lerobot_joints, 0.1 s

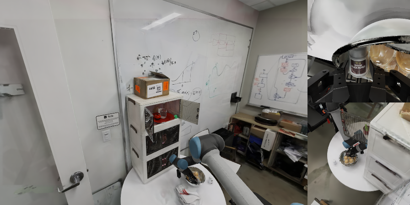R joints -191 -14 71 -115 -128 -56, 593 -131 78, -53 -52 -67, 79 -60 -15, 41. Camera 33 616 1107, 83 -47 -31, -50 -87 -1
{"j1.pos": -191.0, "j2.pos": -13.6, "j3.pos": 70.8, "j4.pos": -115.2, "j5.pos": -127.6, "j6.pos": -56.4, "grip.pos": 48}

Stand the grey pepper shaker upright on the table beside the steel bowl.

{"j1.pos": -191.2, "j2.pos": -13.4, "j3.pos": 70.9, "j4.pos": -115.3, "j5.pos": -127.6, "j6.pos": -56.5, "grip.pos": 44}
